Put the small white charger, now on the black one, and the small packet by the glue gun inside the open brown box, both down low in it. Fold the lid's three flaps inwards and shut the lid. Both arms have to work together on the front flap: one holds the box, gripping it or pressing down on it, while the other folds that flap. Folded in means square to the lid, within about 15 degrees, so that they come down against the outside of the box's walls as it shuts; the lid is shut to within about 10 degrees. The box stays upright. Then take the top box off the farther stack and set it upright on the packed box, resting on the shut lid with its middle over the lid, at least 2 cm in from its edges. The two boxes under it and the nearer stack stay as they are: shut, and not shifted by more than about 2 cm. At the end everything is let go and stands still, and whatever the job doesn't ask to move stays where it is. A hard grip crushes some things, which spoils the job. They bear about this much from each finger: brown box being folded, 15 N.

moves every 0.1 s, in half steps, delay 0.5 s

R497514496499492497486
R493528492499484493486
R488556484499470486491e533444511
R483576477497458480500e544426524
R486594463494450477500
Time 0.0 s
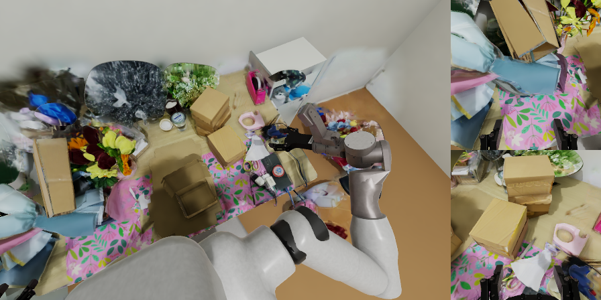C565 R548657332433560545558504581070e599645227 L366655219490558581599497514071e438638120

R487594457495444475500
R492584451497444476500e532436555
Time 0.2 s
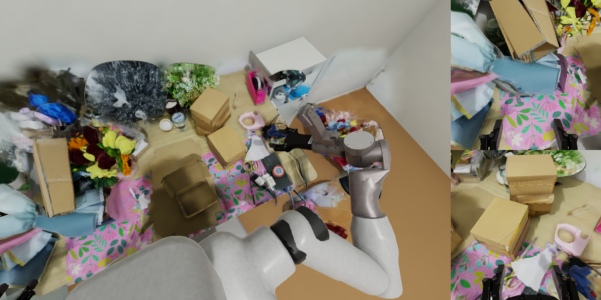C565 R548659332433560542555503583062e600644227 L366655219490558581599497514071e438638120

R495576445500442475500e526436557
R502574437498442474500
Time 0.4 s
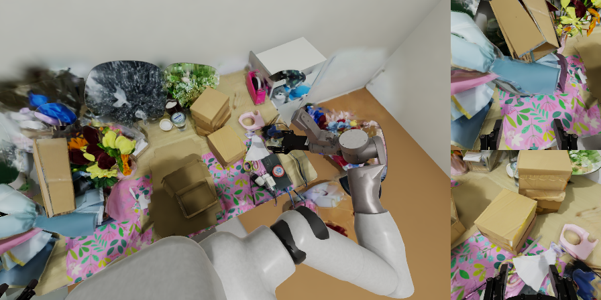C565 R546667330431565531541499591057e604638230 L366655219490558581599497514071e438638120

R500568436497442476500
R501560444499446477500
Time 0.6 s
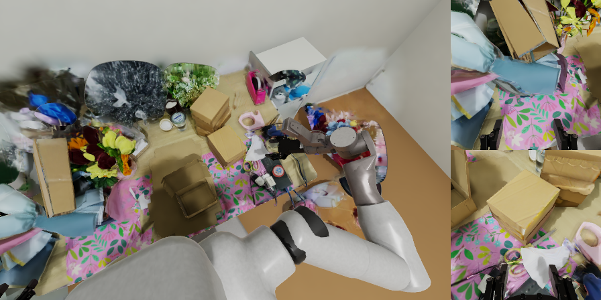C565 R545674326432570521526497597057e607633233 L366655219490558581599497514071e438638120

R499556447500448479500
R497540460499462486500
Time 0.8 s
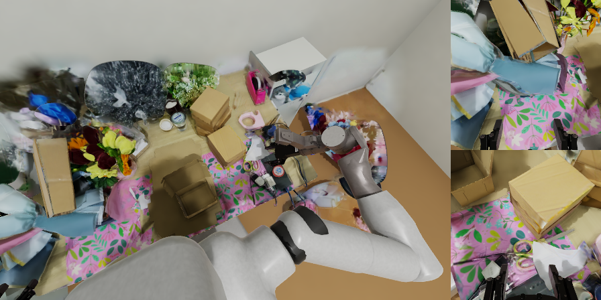C565 R544682322435576507505495600057e610628239 L366655219490558581599497514071e438638120

R497526471498476490500
R499512486500488496500
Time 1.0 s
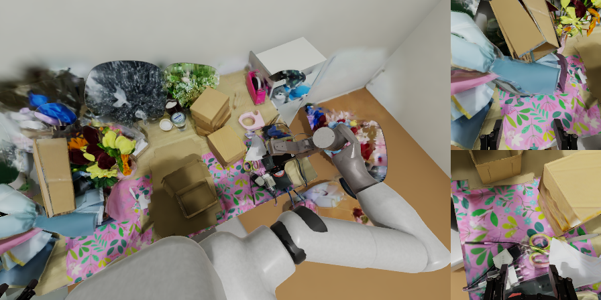C565 R544689315443582494483495598057e611623244 L366655219490558581599497514071e438638120

R498504495
hold
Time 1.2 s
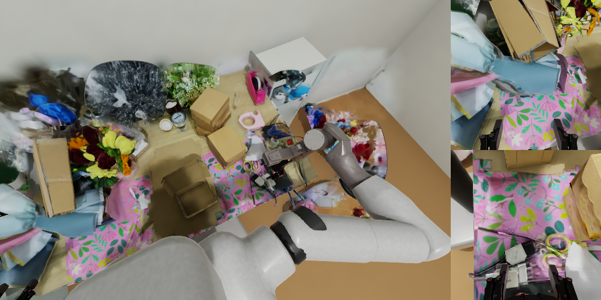C565 R544695310452586484464497593057e612621249 L366655219490558581599497514071e438638120

hold
hold
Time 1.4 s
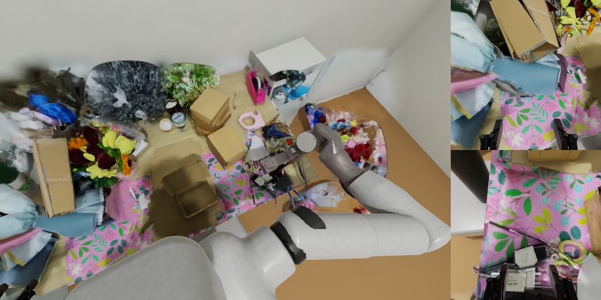C565 R544700306459589478452500588057e612620253 L366655219490558581599497514071e438638120

R495512497
R491524495500498500500
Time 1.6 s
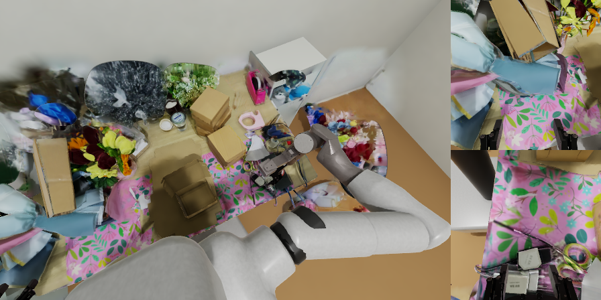C565 R544700305460589477450500587057e612619254 L366655219490558581599497514071e438638120

R487536491498496499500
R484542492
R486536492498496499500
R489528494e495514513
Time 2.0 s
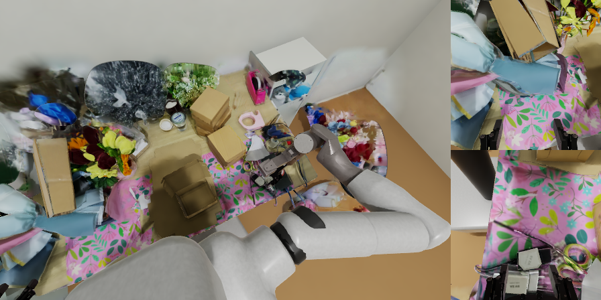C565 R543700305460589477450500587057e612619254 L366655219490558581599497514071e438638120

R495514497500498500474e496516503
R496504500500500500474
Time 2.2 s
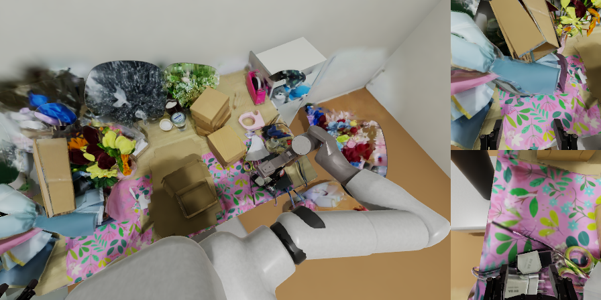C565 R542703305460589477450499586057e612619256 L366655219490558581599497514071e438638120

R499500502500500500484
R500500500500500500493
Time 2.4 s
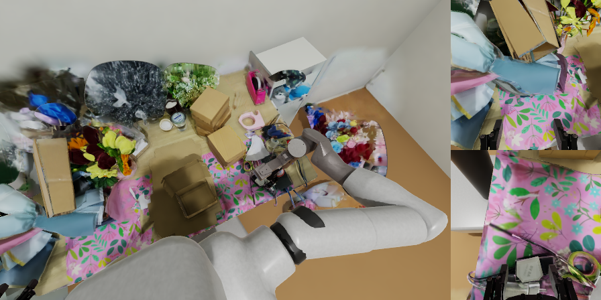C565 R541707304460589476449500586057e611619258 L366655219490558581599497514071e438638120

R500500500500500500493
R500500500500500500493
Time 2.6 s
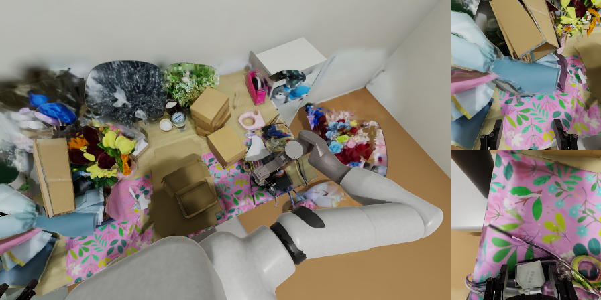C565 R540710303461589476448500585052e611620260 L366655219490558581599497514071e438638120

hold
hold
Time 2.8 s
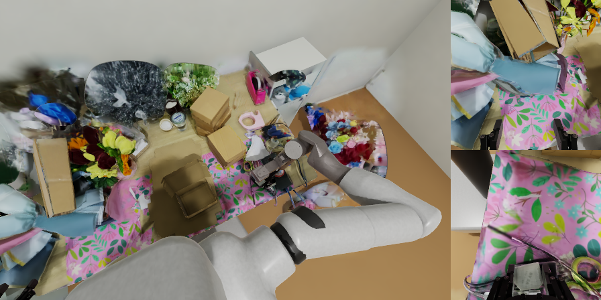C565 R540710303461589476448500585038e611621260 L366655219490558581599497514071e438638120

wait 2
R497478501
R495456502
R472446497504506509490
R455446487507512517490
R428462466508522532490
R406476455511530542490
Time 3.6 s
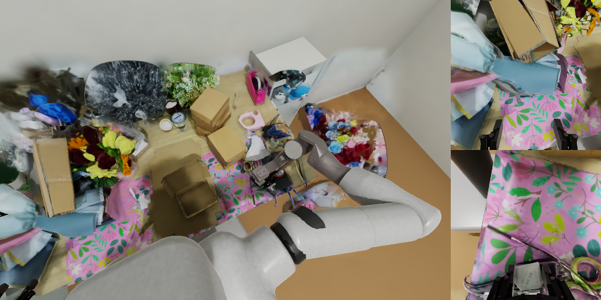C565 R540710303461589475448501585038e611621259 L366655219490558581599497514071e438638120

R392478447503528545490
R382472453495524543490
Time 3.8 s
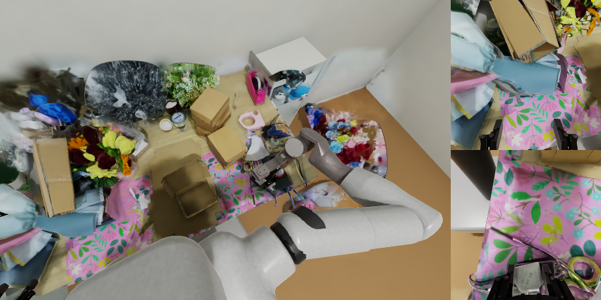C565 R538704303459588477449499586038e611621256 L366655219490558581599497514071e438638120

R375466472483514536490e486556506
R373462487472504531504e486566565
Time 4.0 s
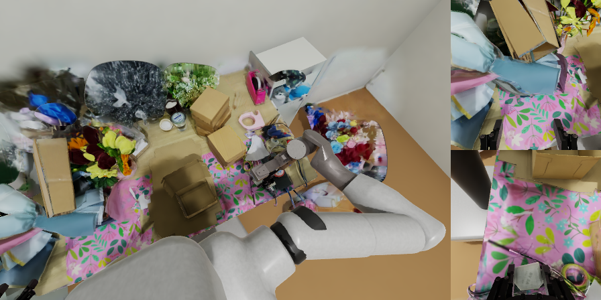C565 R533700301452586481454494588038e611623250 L366655219490558581599497514071e438638120

R373462500474494520490
R378470503475488509493
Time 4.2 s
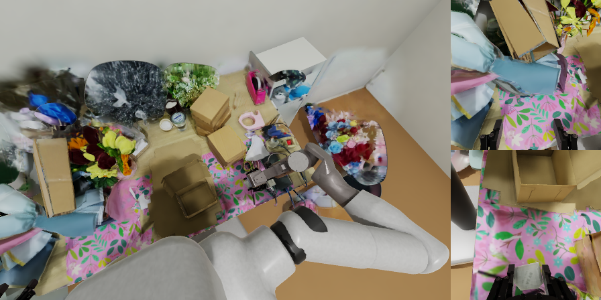C565 R523698297438577490465484592038e610625241 L366655219490558581599497514071e438638120

R396490490490484488493
R418510479508482468493
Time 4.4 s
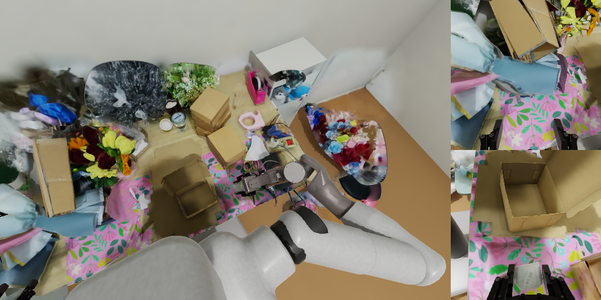C565 R510695293426567493476483595038e609629238 L366655219490558581599497514071e438638120

R441504475511484474490
R459498487513488484490
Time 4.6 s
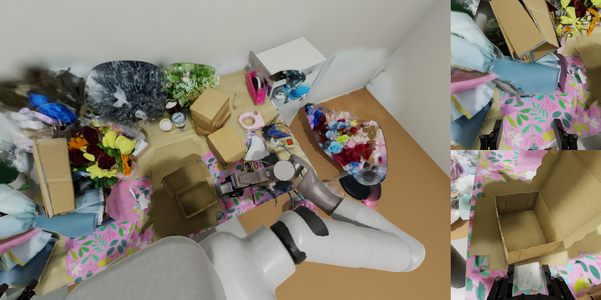C565 R497691292420559487478492597038e608635246 L366655219490558581599497514071e438638120

R477494497507494495490
R488490498
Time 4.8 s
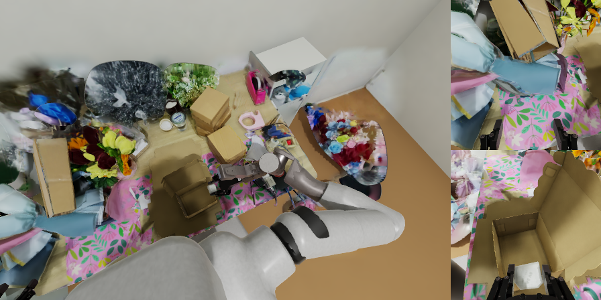C565 R483691291423559478474502596038e604638265 L366655219490558581599497514071e438638120

R496496500
hold
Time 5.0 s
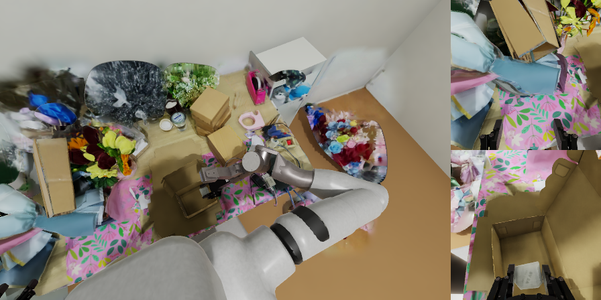C565 R479692288430567476470503595038e601638275 L366655219490558581599497514071e438638120

hold
hold
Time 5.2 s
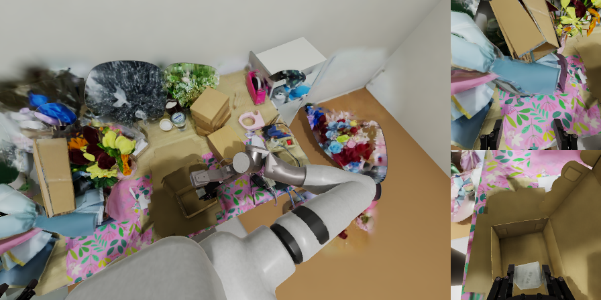C565 R476693287434571476467501594038e598640280 L366655219490558581599497514071e438638120

hold
R502516501503498490490
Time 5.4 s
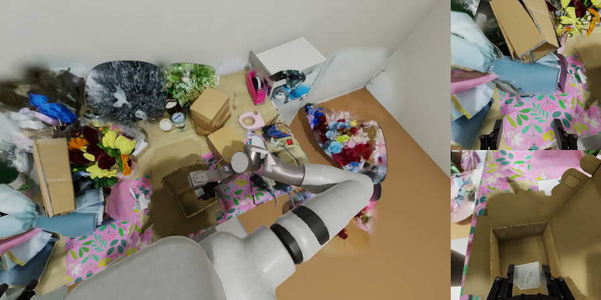C565 R475692287434571476466500594038e597641281 L366655219490558581599497514071e438638120

R502532501508496481490
R496550500512492473490
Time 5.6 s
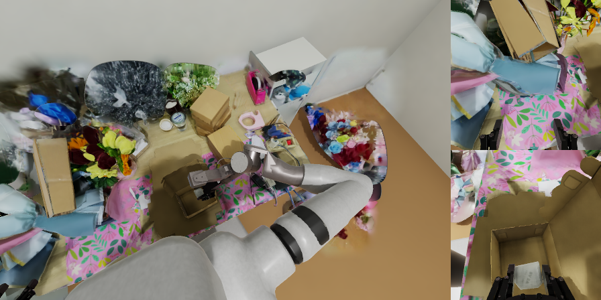C565 R475692287434571476466500594038e597641281 L366655219490558581599497514071e438638120

R494564499517490464504
R489556499513492471500
R488546498509494482490
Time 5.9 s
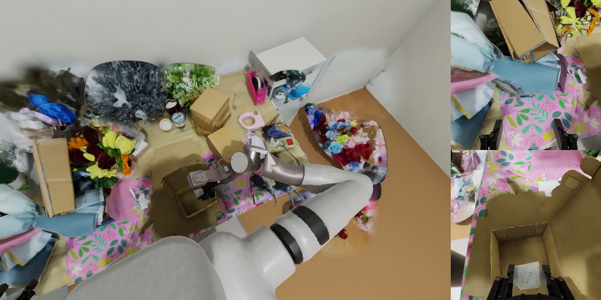C565 R475693287435572476466500594038e596642281 L366655219490558581599497514071e438638120

R493542501506496489490
R495538497501498494490
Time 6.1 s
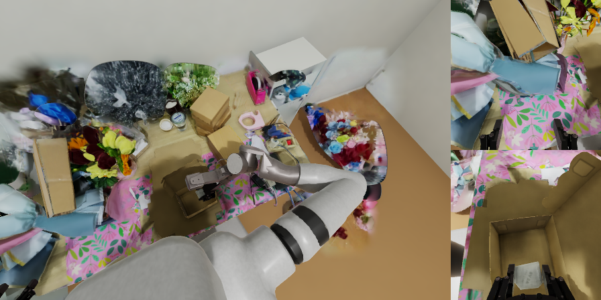C565 R476698287443579477464501593038e593644284 L366655219490558581599497514071e438638120

R498522499502500496514
R498506499501500498510
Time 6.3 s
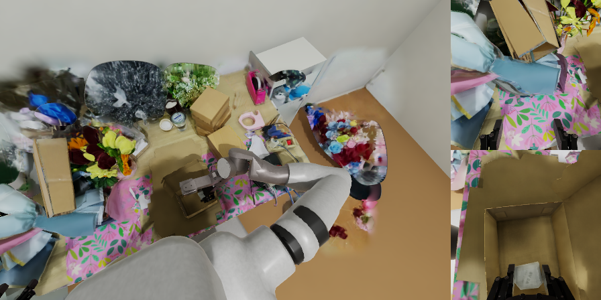C565 R476705287455587481461500592038e587649288 L366655219490558581599497514071e438638120

R497500501500500500506
R499500502
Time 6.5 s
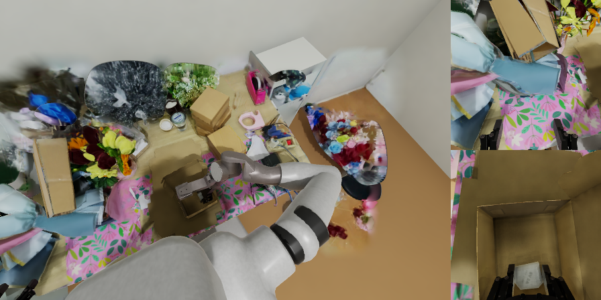C565 R476710287460590483460500592038e582651290 L366655219490558581599497514071e438638120

hold
hold
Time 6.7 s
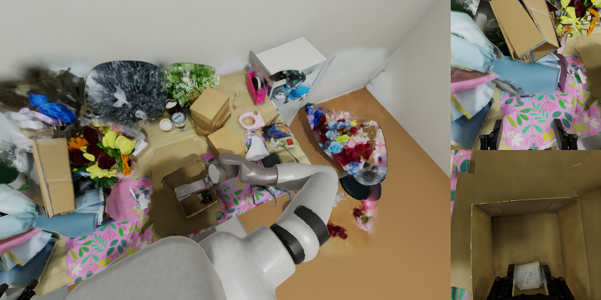C565 R475713287462591483460500591039e581653290 L366655219490558581599497514071e438638120

hold
hold
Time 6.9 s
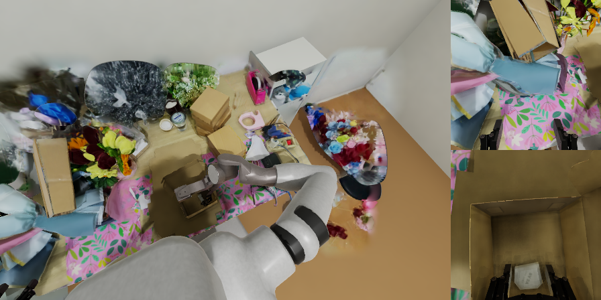C565 R475714287462591483460500592047e580653291 L366655219490558581599497514071e438638120

hold
hold
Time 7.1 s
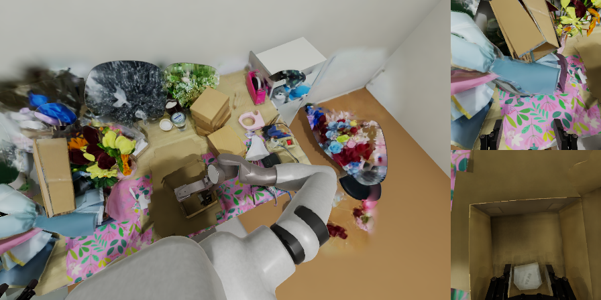C565 R475714287462591483460500591047e580653291 L366655219490558581599497514071e438638120

R500478500
R498456499
R502418505505490496500
R507392508507482490500
R516378529507488495500
R530378541503498499500
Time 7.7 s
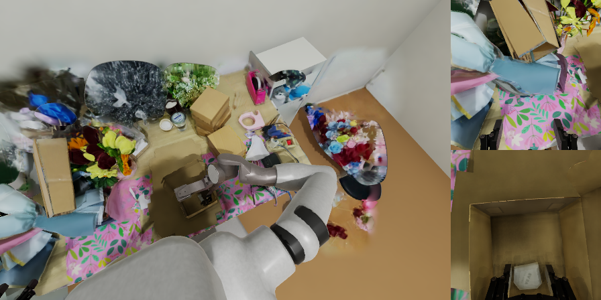C565 R475713287463591483460501592047e580653291 L366655219490558581599497514071e438638120

R544384553499508502500e545408517
R549388553498512504500e555404502
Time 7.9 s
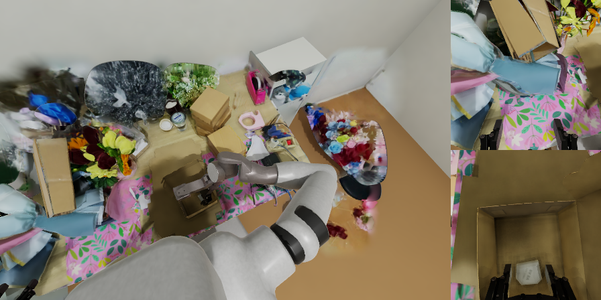C565 R476708286464592481459502591047e580651293 L366655219490558581599497514071e438638120

R563410577504524502514
R571428583504534505514
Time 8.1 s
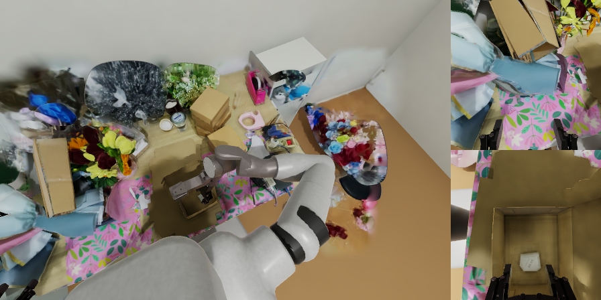C565 R478697286469593480453504588047e578646298 L366655219490558581599497514071e438638120

R582466596506548506509
R590496603510558503500
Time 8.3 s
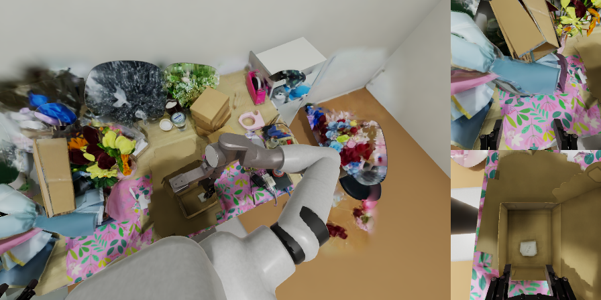C565 R482685290469593478453506588047e581638301 L366655219490558581599497514071e438638120

R603518609511566501500e545312386
R611524618512572502500e524380395
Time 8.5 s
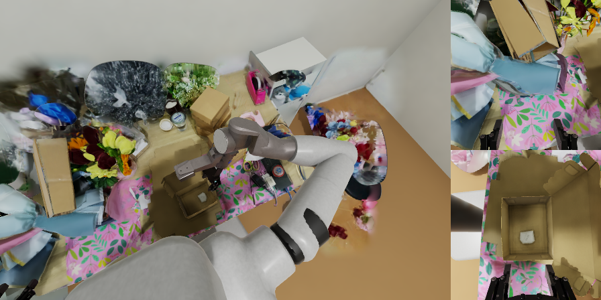C565 R487674295467592478458506590050e587629300 L366655219490558581599497514071e438638120

R605522608512568504500
R592520599511562506500
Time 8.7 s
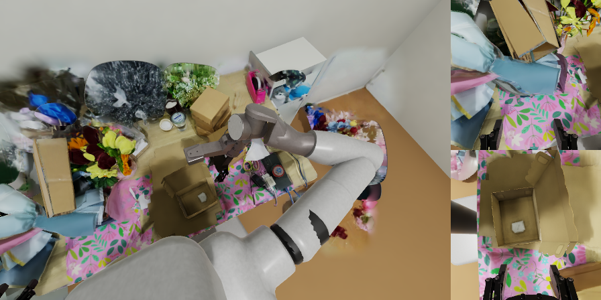C565 R494667303461591483469504595060e596617294 L366655219490558581599497514071e438638120

R589522597509562505500
R587524596508562506500
